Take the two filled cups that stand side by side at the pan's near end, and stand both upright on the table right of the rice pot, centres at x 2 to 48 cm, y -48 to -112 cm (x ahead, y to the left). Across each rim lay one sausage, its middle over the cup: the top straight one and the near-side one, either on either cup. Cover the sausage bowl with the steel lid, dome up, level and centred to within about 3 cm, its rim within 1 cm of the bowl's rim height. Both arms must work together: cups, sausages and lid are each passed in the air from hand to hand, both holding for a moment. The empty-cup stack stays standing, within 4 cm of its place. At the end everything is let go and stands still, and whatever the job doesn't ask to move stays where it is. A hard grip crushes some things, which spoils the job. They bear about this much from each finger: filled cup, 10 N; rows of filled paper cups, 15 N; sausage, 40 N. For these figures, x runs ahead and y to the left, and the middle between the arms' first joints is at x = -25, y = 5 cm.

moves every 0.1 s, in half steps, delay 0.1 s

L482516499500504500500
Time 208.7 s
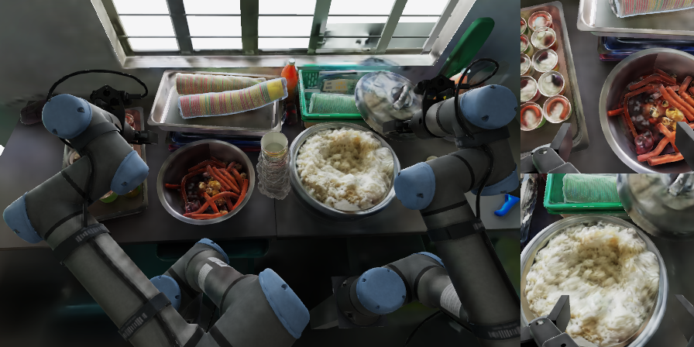C559 R597660383498585552600502502087 L414666375498587549600501502088

L464530498502508500500
L432558498502516498500
L416574497502522498500
L396590496502526498500
L390596495504528498500
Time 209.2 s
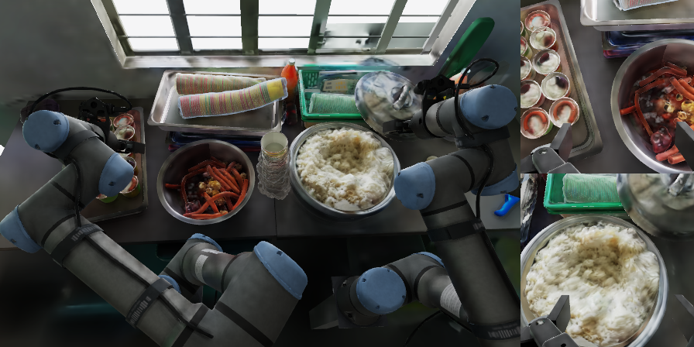C559 R597660383498585552600502502087 L402676374504587550600501492088

L384600495504528498500
L384600495504528498500
L384598495504528498500
L384598495504528498500
L384600495504528498500
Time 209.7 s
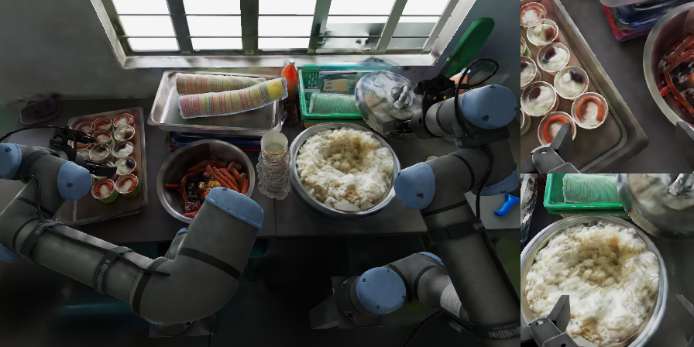C559 R597660383498585552600502502087 L376698373516585550595500470088

L384598495504528498500
L384598495504528498500
L382596495504528498500
L392606497504526498500
L400614498504526498500
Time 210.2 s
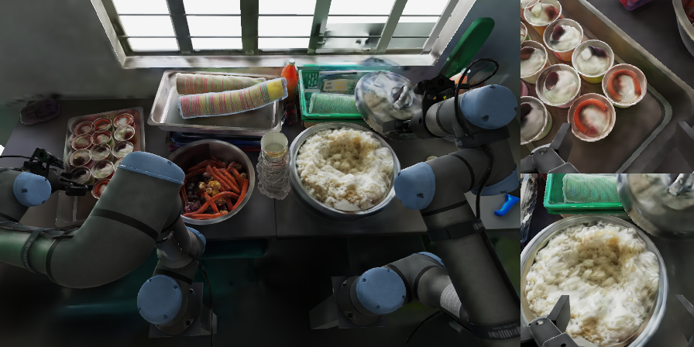C559 R597660383498585552600502502087 L350721372528583548587500450088

L434622504502518498500
L457620507502512500500
L487596509
L498572508
L504534506
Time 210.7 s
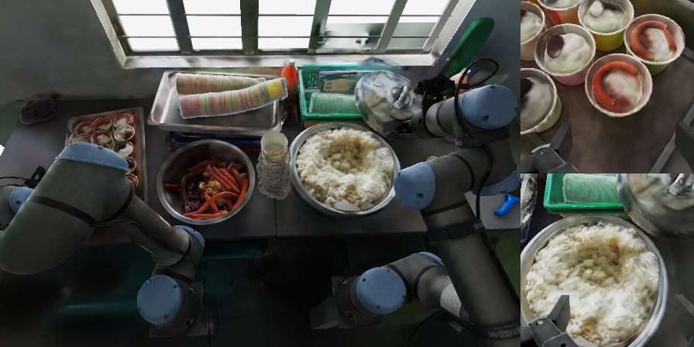C559 R597660383498585552600502502087 L338746373534582546580500441088

L502514504
L502500502
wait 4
L509520513
L519540523
L530562536
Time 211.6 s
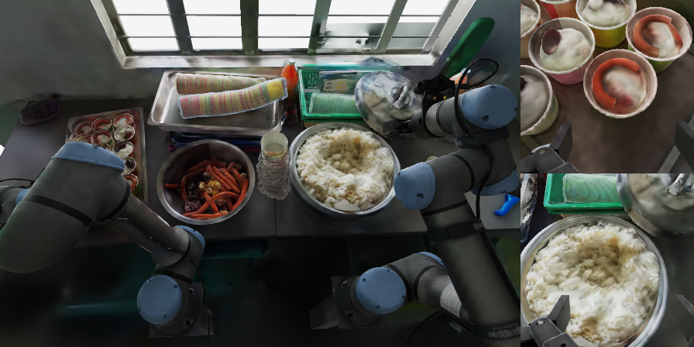C559 R597660383498585552600502502087 L339750375534582546580500441088

L532568538
L528562536
L522552527
L517542523
L517540521
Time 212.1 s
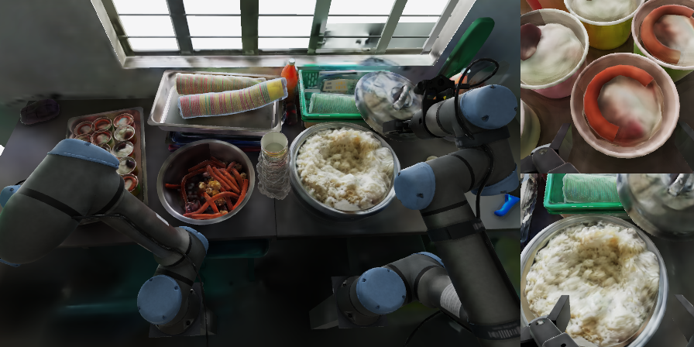C559 R597660383498585552600502502087 L345763382534582546580500441088

L509524513500500500481
L506510504500500500481
L500500500500500500483
hold
hold
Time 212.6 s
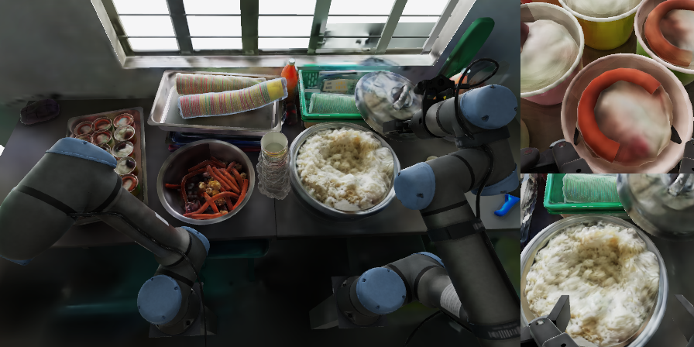C559 R597660383498585552600502502087 L347767384534582546580500440069

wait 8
L500478500
L500454500
L500420500
L500406500
L502394500
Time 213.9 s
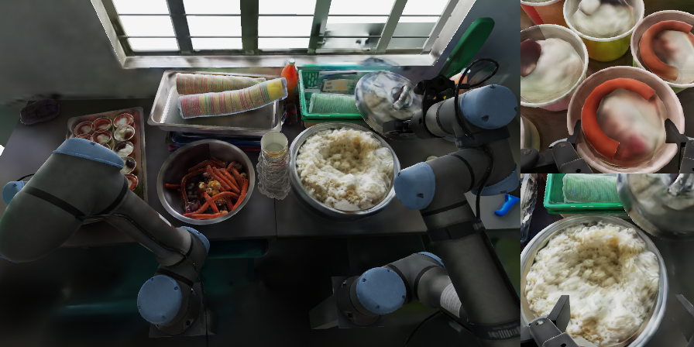C559 R597660383498585552600502502087 L347758384534582546580500440069

L506394500
L520396503500504500500
L532398506500508500500
L561398512500514500500
L583394515500518500500
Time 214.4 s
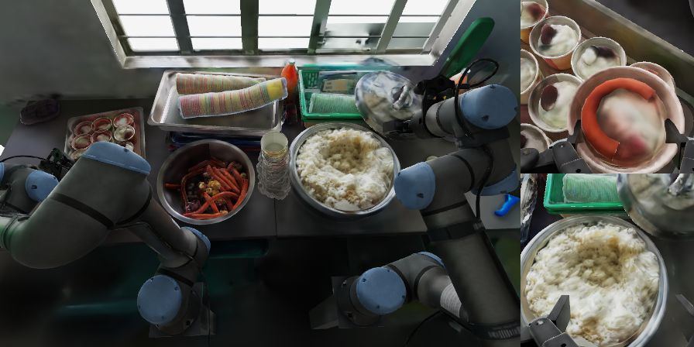C559 R597660383498585552600502502087 L351734385536582545579500438069

L605396518500522500500
L611400519500522502500
L617404519500522502500
L617404519500522502500
L617404521500524500500
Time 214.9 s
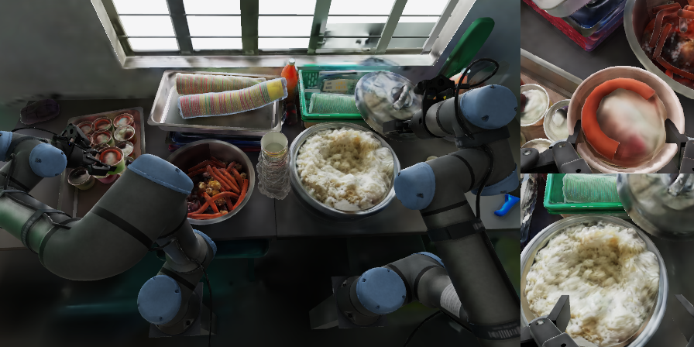C559 R597660383498585552600502502087 L375712389542582539568500426069

L617404521500524500500
L621410521500526500500
L625416520500526500500
R487506509506490502500 L633426522500526500500
R473512518510480507500 L635432522500526500500
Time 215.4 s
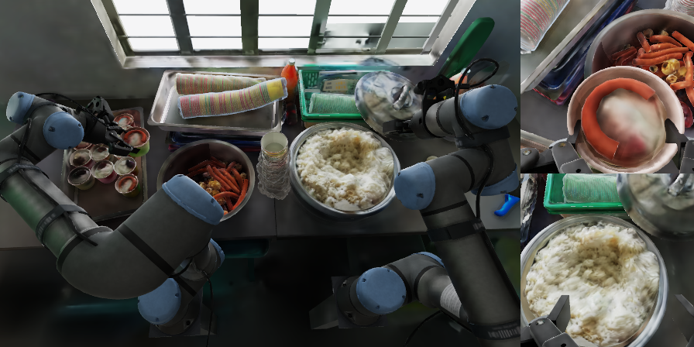C559 R597661383497585553600502502087 L402691394549582530552500414069

R458518529515470511500 L641444525500526500500
R454518531517466511500 L643450525500528500500
R452522535519462511500 L647462525500528500500
R452522533519462511500 L647468525500530500500
R452522535519464513500 L649484525500530500500
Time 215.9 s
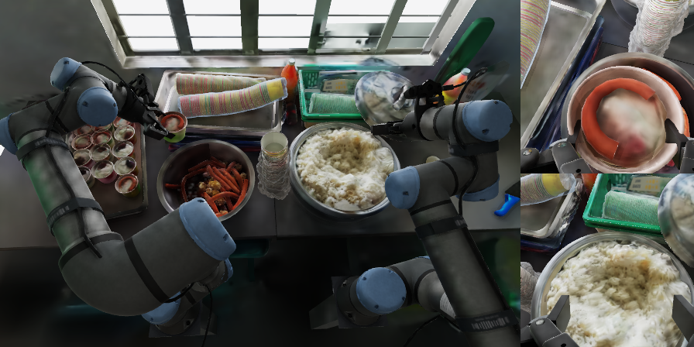C559 R588664390477577560596508527087 L435679400555582518532500405069

R452522533519464511500 L649488527500530500500
R452522535519464511500 L651496527500530500500
R452522533517462511500 L651496527500530500500
R452522533517464513500 L651498525502530500500
R452522533519462511500 L649496527502530500500
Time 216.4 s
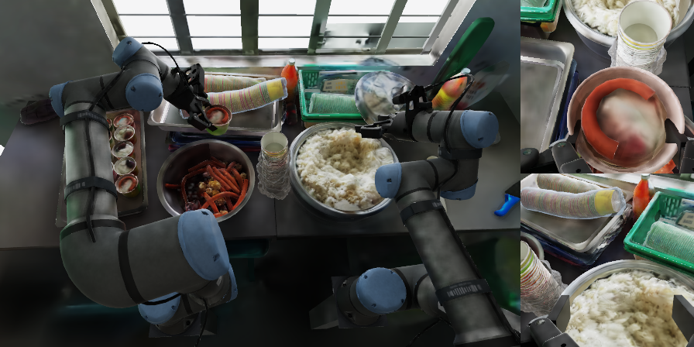C559 R576669397452564560583510555087 L469677405557582505509499400069

R452522533519464511500 L649496527500530500500
R452522533519462511500 L651496527500530500500
R452522533517464513500 L651498525500528500500
R452522533519464513500 L651498525500528500500
R454522531519464511500 L651498527500530500500
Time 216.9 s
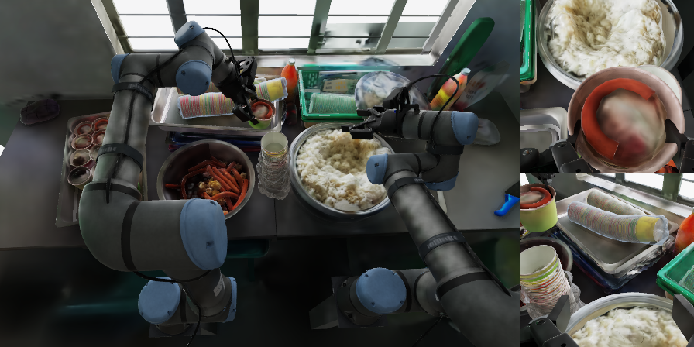C559 R565674405430550551562507578087 L503676411557582492486500401069

R454520531519464511500 L651498527500530500500
R460516528517468509500 L639498525500528500500
R464514526513472509500 L627498522500526500500
R481508515508484504500 L595500516500520500500
R492504507504494502500 L571502512500514500500
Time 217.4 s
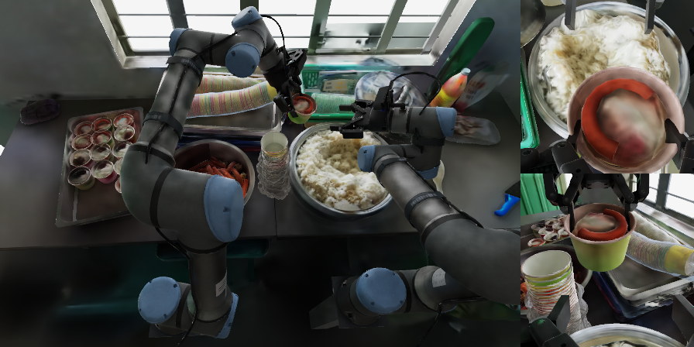C559 R556678411416538537541501591087 L534675417554582480464500407069

L532502506500506500500
L514502503
hold
hold
hold
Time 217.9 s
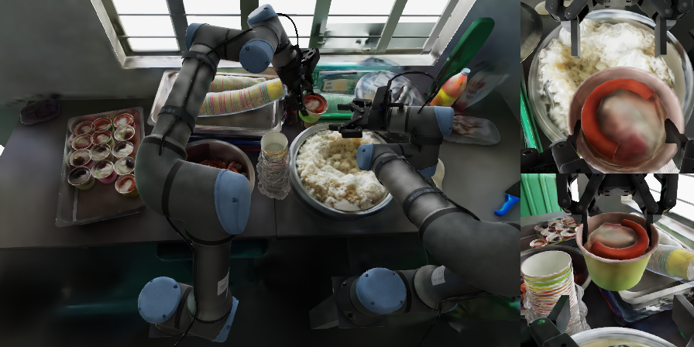C559 R555678412415538537540500592087 L541676418553582477460500408069

hold
R486508505500500506500
R471516510499498510500
R449528519501498516500
R441532522503498518500
R443530523501498514500
R453522519499498510500
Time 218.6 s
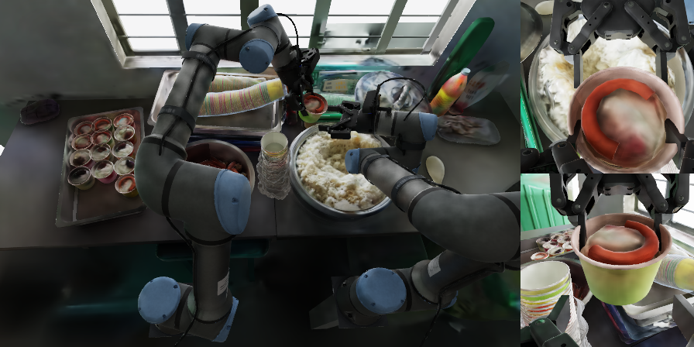C559 R546683415411529536539502592087 L540676418553582477460500408069

R461514516
R465512514
R479504509500500500477
R492496505500500500477
R500492502502500500479
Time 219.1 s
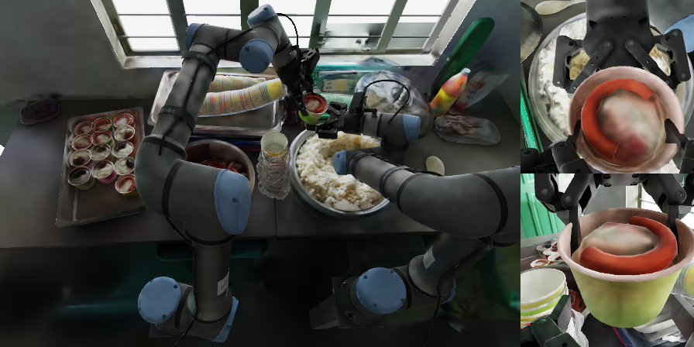C559 R539685418410526536538504592078 L540676418553582477460500408069

R502492500502500500495
R502496500
hold
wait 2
R502490502
R502484502
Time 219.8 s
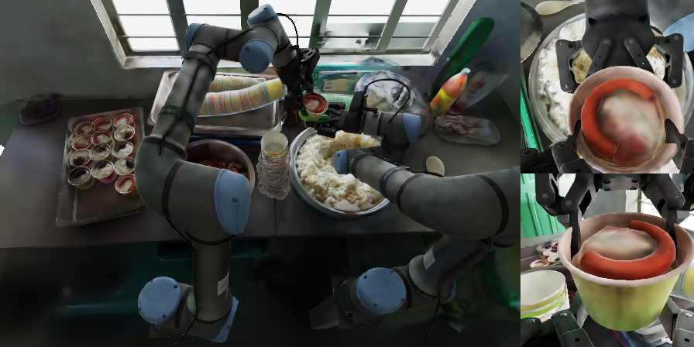C559 R539684418410526536538503592065 L540676418553582477460500408069

R502482500
R502486500
R502490500
R502492500
R502496500
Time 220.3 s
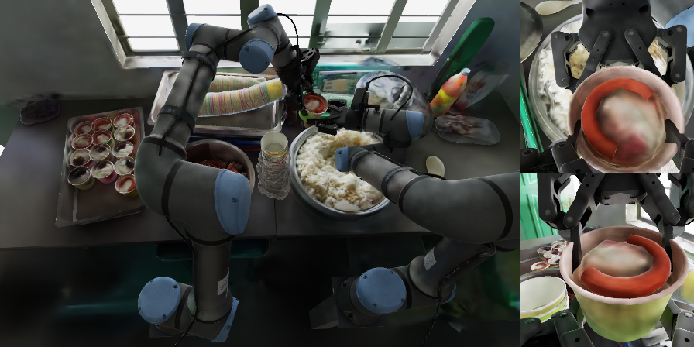C559 R539681418410526536538503592065 L540676418553582477460500408069

R500494500
R500494500
R500494500
R500496500
hold
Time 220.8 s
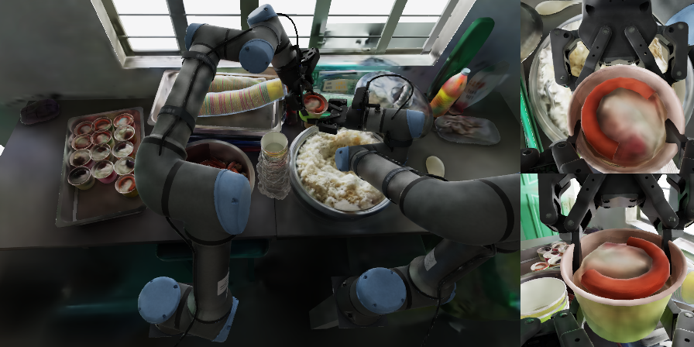C559 R540681418410526536538503592065 L540676418553582477460500408069

hold
hold
L500498500
L500496500
L500494500
L502494500
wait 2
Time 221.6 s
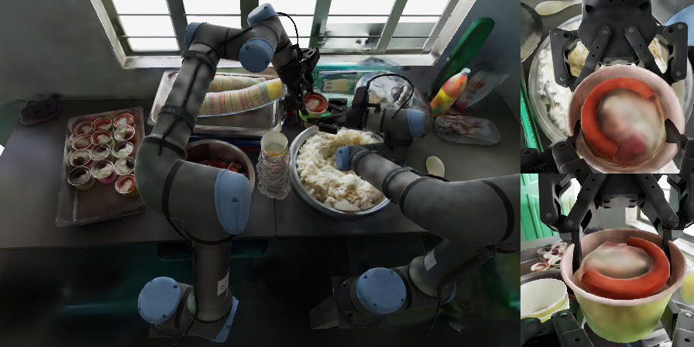C559 R540680418410526536538503592065 L540675418553582477460500408069

hold
hold
hold
L500496500
hold
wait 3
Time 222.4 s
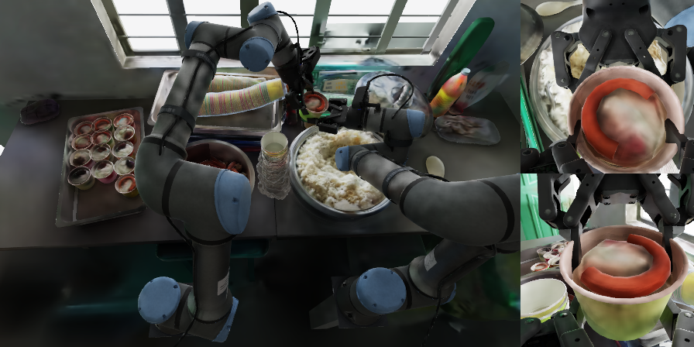C559 R540680418410526536538503592065 L541674418553582477460500408069

R500498500
R500496500
hold
R500496500
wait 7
R500498500
hold
hold
hold
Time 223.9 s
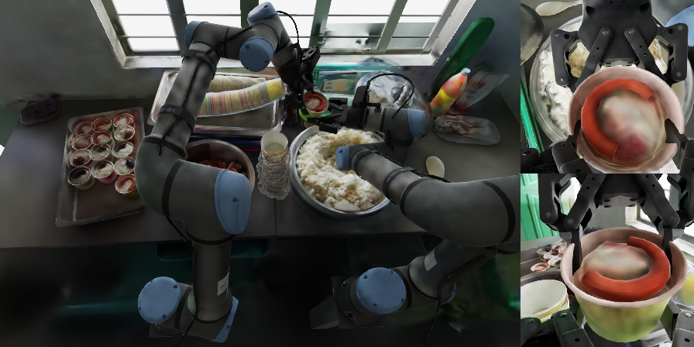C559 R540680418410526536538503592065 L541674418553582477460500408069

hold
hold
R500498500
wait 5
R502498500
hold
hold
hold
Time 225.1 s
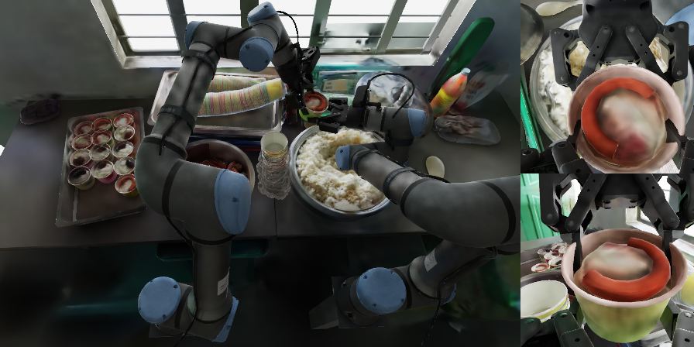C559 R540679418410526536538503593065 L541674418553582477460500408069

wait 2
L500500500500500500519
L500500500500500500519
L500500500500500500517
L500500500500500500505
hold
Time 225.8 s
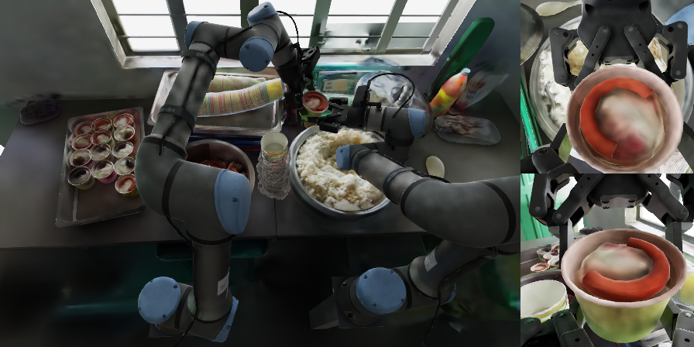C559 R540679418410526536538503592065 L541674418553582477460500408088

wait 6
L488482505
L477464511
L457438519
L447428521
R522500497500504500500 L417446511500490500500
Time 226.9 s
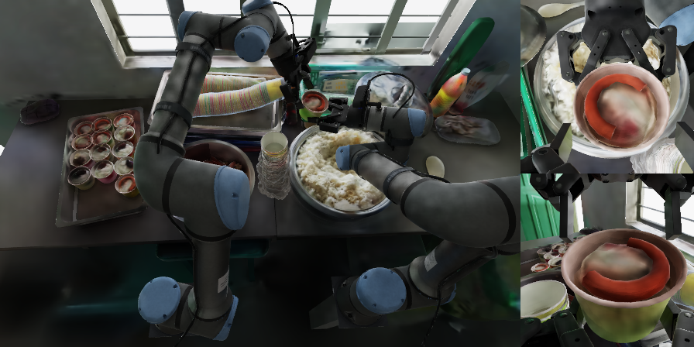C559 R540679418410526536538503592065 L536667420553582477460500408088

R544502497498508498500 L398476498500482500500
R589506493498514498500 L373514480500470500500
R613508491498516496500 L365528474500468500500
R641510489498520496500 L358542467500464500500
R647508487498522496500 L358540469500464500500
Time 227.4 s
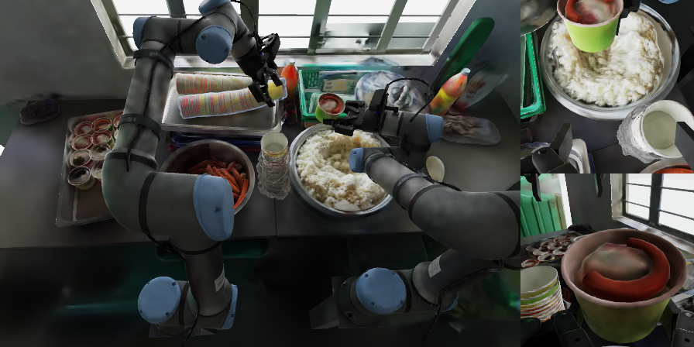C559 R556680416414528543546503589065 L510666417556582486477500403088

R653510487498524496500 L358542467500464500500
R651510485498524496500 L360542469500464500500
R653510485498522496500 L360544467500464500500
R653510485498522496500 L360542469502464500500
R653510487498522496500 L360546467502466500500
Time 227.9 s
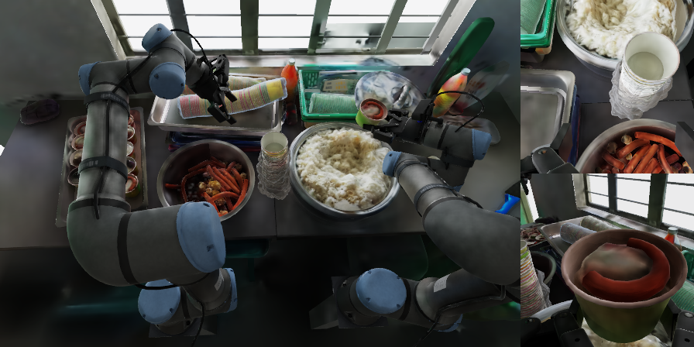C559 R590683413424531557561503579065 L478676410557582502505499400088

R651510487498524496500 L360546467502468500500
R651520487498522496500 L362550465500468500500
R651532487498522496500 L362552467500468500500
R643556489498520496500 L364558466500468500500
R635572488498520496500 L362558465500470500500
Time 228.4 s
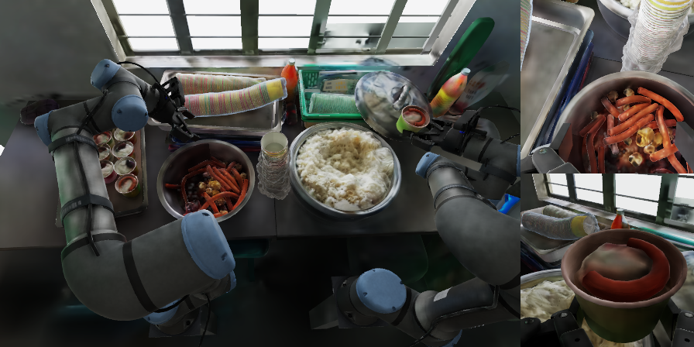C559 R624687410436534569574502567065 L446687402555582517531500405088

R613598491498518496500 L364560464500472500500
R599612492498516498500 L366562464500472500500
R574632495498512498500 L368566464502472500500
R564640494498508498500 L368566464502472500500
R550646495500506498500 L368568464500474502500
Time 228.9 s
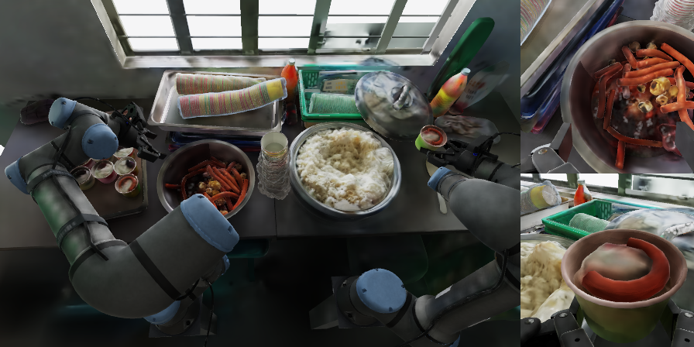C559 R647711408446537576582501558065 L416702394550582529551500414088

R548648495500508500500 L368568462500474500500
R534638496500506500500 L368570462500474500500
R526628496 L368570462500474500500
R514620499 L370570464500474500500
R510618499 L370570462500474500500
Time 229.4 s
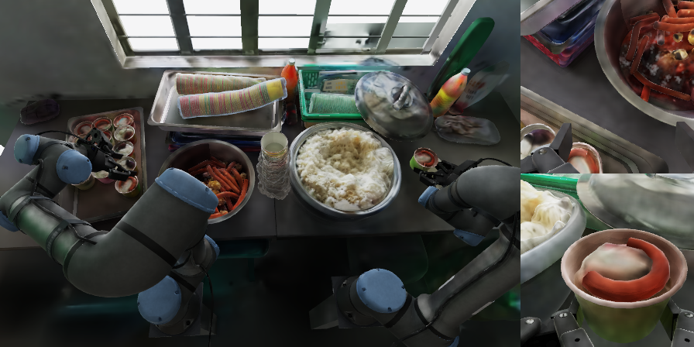C559 R656742407449537578584500555065 L386717386542582539568500426088

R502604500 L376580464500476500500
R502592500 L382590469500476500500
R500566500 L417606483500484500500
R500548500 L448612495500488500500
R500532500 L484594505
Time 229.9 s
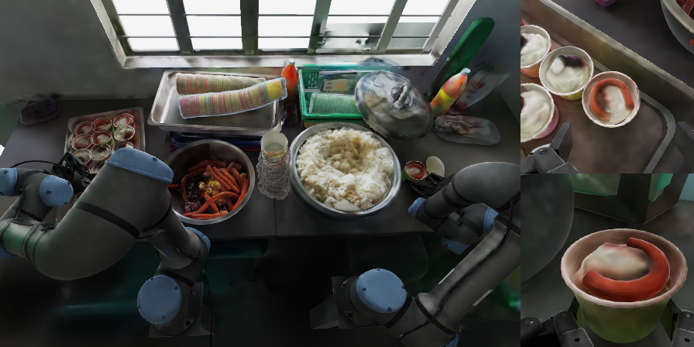C559 R656762407449537578584500555065 L361737379535582545579500439088

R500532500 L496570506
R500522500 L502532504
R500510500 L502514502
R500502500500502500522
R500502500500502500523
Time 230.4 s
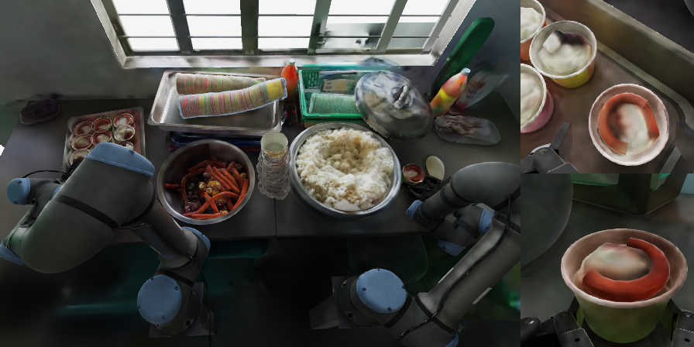C559 R656767407449537578584500554065 L360749380534582546580500440088

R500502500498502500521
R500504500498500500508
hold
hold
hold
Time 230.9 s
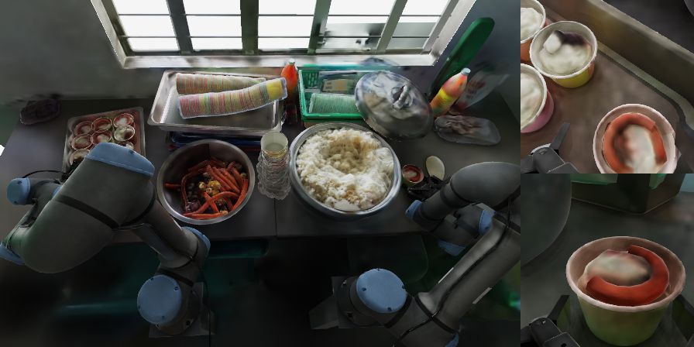C559 R656767407450538578584500554087 L360749380534582546580500440088

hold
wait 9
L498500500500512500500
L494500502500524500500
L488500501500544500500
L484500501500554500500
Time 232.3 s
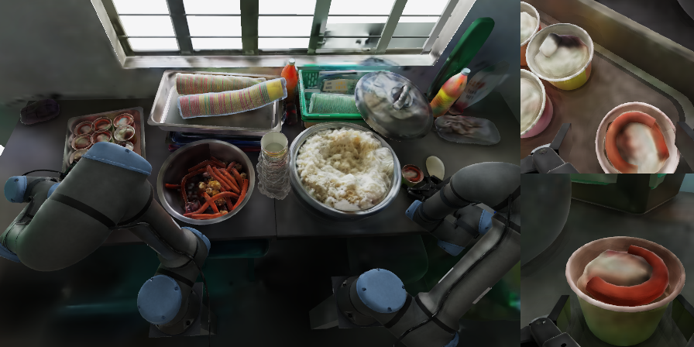C559 R656767407450538578584500554087 L359749380539582543574500433088

L482500501500562500500
L482502501500562500500
L482502501500562500500
L482502501500562500500
L482500501500562500500
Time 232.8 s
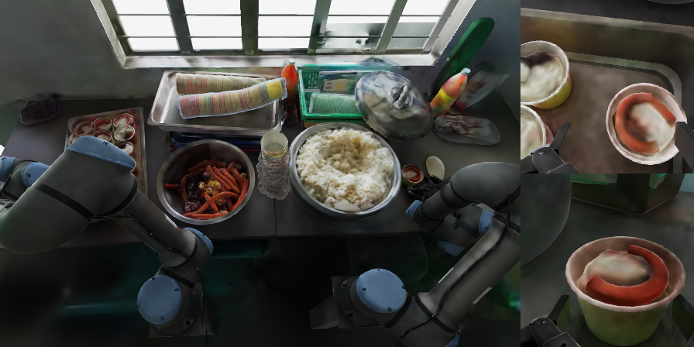C559 R656767407450538578584500554087 L355749380554582521536500407088

L482500501500562500500
L482500501500562500500
L482502501500562500500
L480502501500562500500
L480502501500560500500
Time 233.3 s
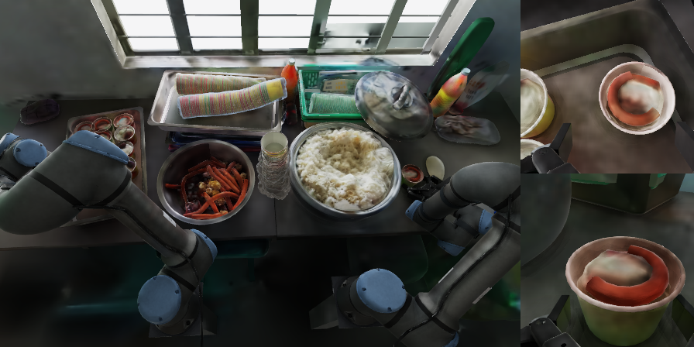C559 R656767407450538578584500554087 L351749381557582493488500401088

L484500501500548500500
L488500501498538500500
L494500500498520500500
L498502500500510500500
hold
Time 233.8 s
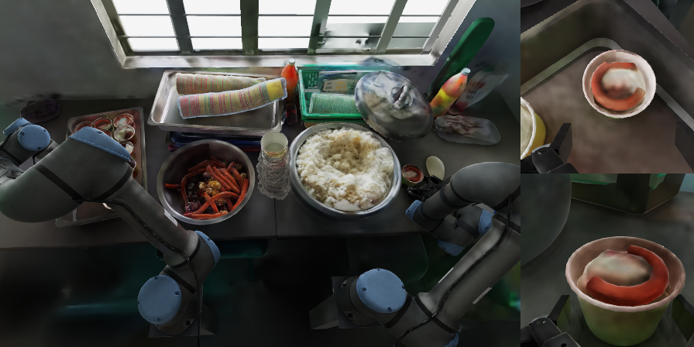C559 R656767407450538578584500554087 L348749381552582476458500409088

hold
hold
hold
L512518493500494500500
L525538487500490500500
L539560480500488500500
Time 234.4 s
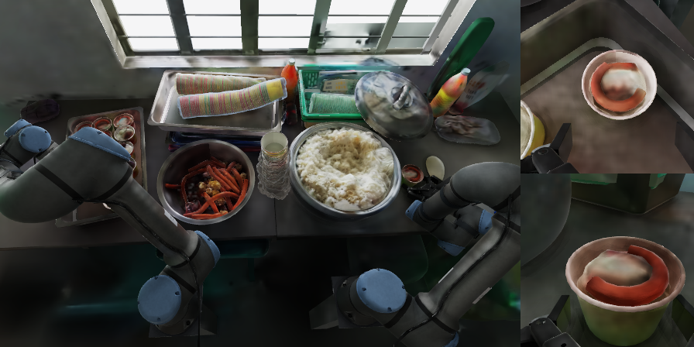C559 R656767407450538578584500554087 L349751380553582477460500408088

L541564480500488500500
L537558482500492500500
L531548486500494500500
L525540489
L527538490
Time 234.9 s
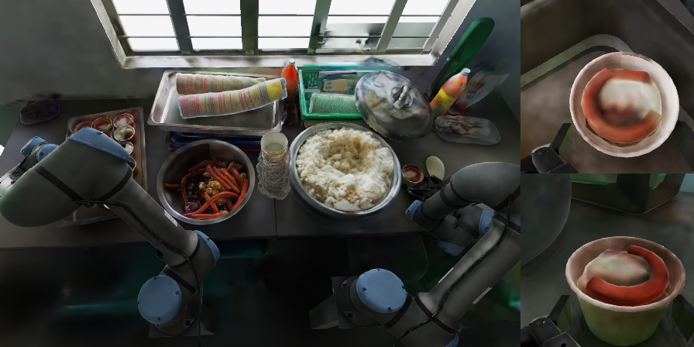C559 R656767407450538578584500554087 L357763376554582481466500406088

L516522495500500500481
L508510498498500500481
L500500502498500500483
hold
hold
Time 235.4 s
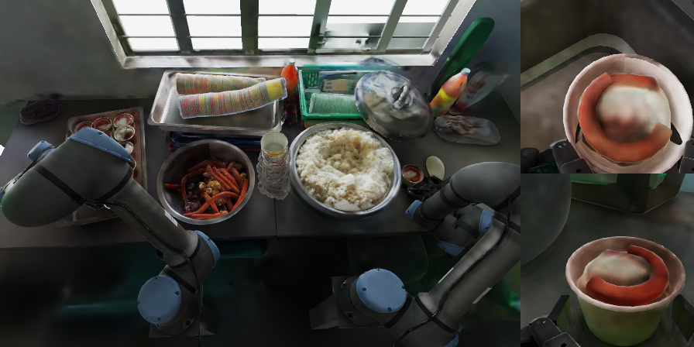C559 R656767407450538578584500554087 L360767375554582481466500406069

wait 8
L500478500
L500454500
L500420500
L500402500
L502390502
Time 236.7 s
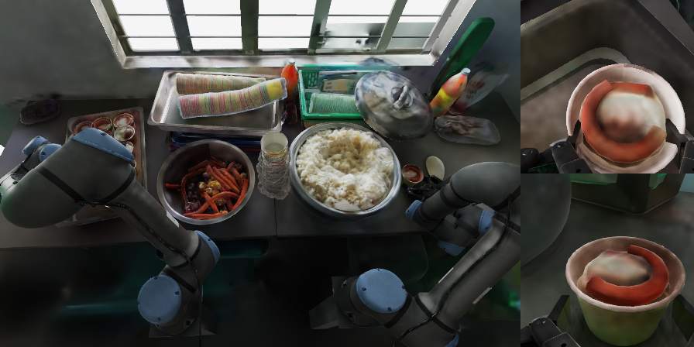C559 R656767407450538578584500554087 L360758375554582480466500406069

L506390502
L520392505
L532394508
L561392516
L583390521
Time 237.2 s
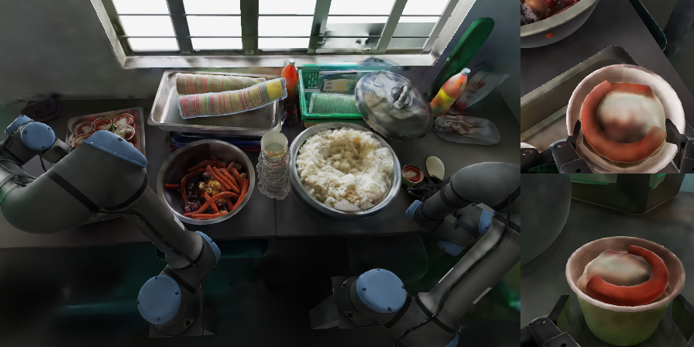C559 R656767407450538578584500554087 L364734376554582480466499406069

R509482487 L607390527
R518462473 L611394527
R522422469 L615396527
R519396479 L613398527502502500500
R510362499 L614398529
